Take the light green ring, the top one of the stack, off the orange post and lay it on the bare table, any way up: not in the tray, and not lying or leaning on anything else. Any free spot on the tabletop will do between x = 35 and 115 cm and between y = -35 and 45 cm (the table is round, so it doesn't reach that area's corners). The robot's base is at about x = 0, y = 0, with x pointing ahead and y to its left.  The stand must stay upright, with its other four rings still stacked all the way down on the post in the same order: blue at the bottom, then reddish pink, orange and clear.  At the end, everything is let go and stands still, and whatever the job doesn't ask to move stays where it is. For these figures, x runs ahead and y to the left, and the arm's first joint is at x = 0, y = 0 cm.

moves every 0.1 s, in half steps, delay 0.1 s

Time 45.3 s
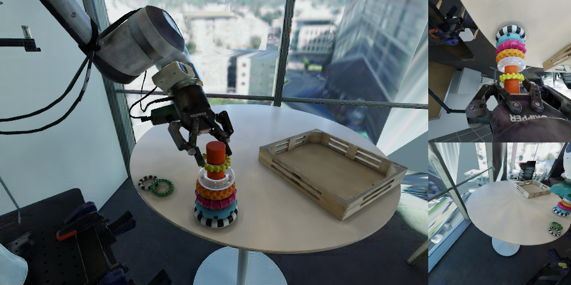C529 R502564349538565434585502552064e413447322

R501414494
R502412500
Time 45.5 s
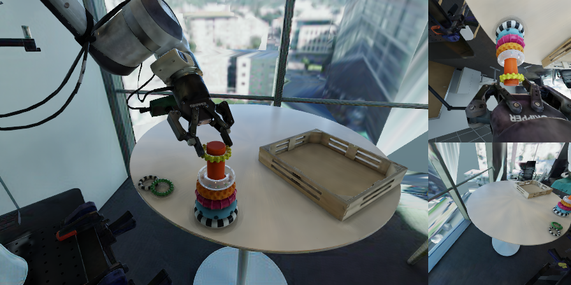C529 R502560349538565435585502552064e409446322

R503408507
R515418545
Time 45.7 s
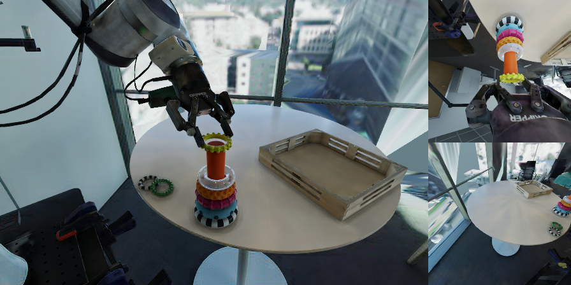C529 R502553349539565435585502552064e404445322

R523428579
R534476613
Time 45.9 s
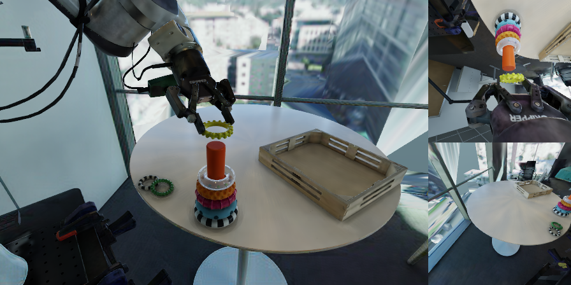C529 R503546352540564434585501553064e401445322

R540522636
R546578635
